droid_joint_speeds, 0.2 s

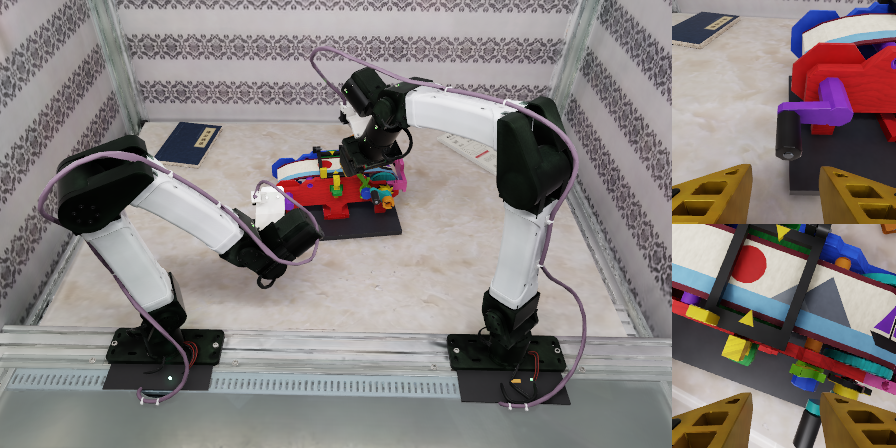R joints 41 96 83 -48 6 12, 323 -45 169, 43 23 -87, 47 -88 0, 34. L joints -67 80 26 -2 -63 -52, 236 133 91, 92 12 -36, 13 -99 -1, 33. Camera -534 -14 820, 73 2 -69, 2 -100 0

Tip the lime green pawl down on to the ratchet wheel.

[0.00, 0.00, 0.00, 0.00, 0.00, 0.00, 0.64, 0.02, 0.00, -0.01, 0.03, 0.01, 0.02, 0.64]
